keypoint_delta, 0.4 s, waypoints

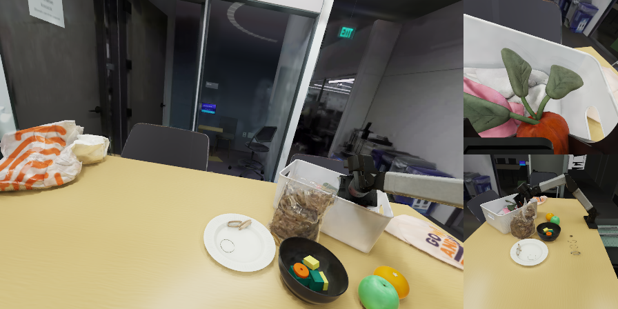R 545 342 625, 52 50 69, 85 -26 -45, 64. Camera 451, 6 33 94, 99 -17 0

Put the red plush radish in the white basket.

R504515505539490479470511513
